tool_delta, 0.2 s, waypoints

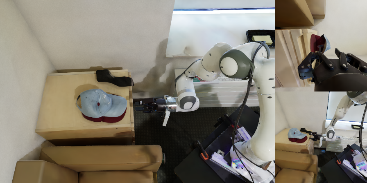R -8 1114 477, -100 0 -6, 0 -100 7, 64. Camera 1196, 0 89 46, 100 0 0

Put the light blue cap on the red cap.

R501506483499500499525
